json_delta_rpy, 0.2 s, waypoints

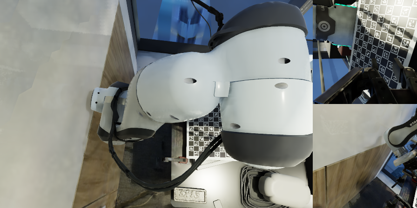R 297 -11 106, -91 1 -41, 40 18 -90, 29. Camera 391 173 838, 2 -30 -95, -100 -8 0

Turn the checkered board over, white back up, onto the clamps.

{"arm": {"position": {"x": -3.5, "y": 0.1, "z": -15.4}, "rotation": {"roll": -4.8, "pitch": -5.0, "yaw": -1.8}, "grip": 0.32}}
